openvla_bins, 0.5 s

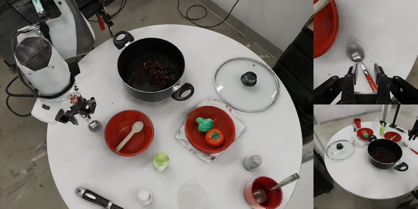R -245 50 760, 0 45 89, -92 34 -18, 35. Camera 774, -1 -46 -89

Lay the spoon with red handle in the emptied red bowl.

106 124 137 128 109 89 100
